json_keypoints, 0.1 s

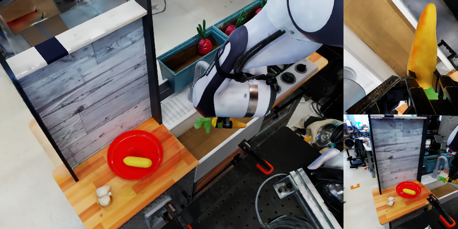R 495 -165 210, 11 5 -99, -77 63 -5, 26. Camera 154 282 1038, 45 -34 -83, -61 -80 0
{"arm": {"points": [481.8, -171.2, 329.0, 512.5, -179.9, 211.0, 476.9, -150.8, 208.6]}}

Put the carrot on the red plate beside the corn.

{"arm": {"points": [489.4, -136.3, 335.4, 513.6, -137.6, 217.5, 498.6, -124.6, 215.9]}}
